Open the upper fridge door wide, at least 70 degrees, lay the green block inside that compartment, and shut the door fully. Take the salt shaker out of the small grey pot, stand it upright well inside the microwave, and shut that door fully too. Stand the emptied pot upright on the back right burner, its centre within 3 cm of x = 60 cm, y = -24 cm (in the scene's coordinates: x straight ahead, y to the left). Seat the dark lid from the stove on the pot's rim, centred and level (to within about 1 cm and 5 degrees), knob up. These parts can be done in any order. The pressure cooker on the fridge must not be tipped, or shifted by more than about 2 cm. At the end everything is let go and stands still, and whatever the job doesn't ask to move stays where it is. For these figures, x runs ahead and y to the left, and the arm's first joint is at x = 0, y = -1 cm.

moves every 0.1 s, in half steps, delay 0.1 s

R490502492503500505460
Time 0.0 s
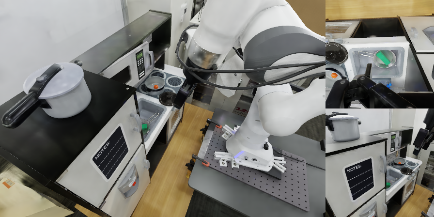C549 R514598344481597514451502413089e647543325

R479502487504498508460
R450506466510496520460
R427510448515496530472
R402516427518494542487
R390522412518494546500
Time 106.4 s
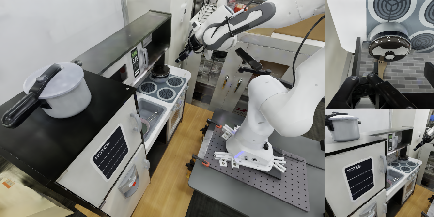C549 R520630460444580522464500407070e632534372

R497496501
R498496499
R497498497
R497498497
R497498497
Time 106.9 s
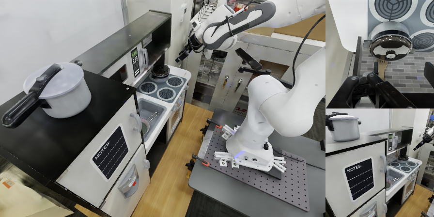C549 R520630460444580522464500407070e632534372

R497498497
R497498497
R497498497
R497498497
R497498497
R497498497
R497498497
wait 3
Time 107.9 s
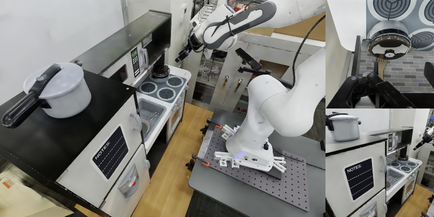C549 R519629460443579521464499407070e632535372

done
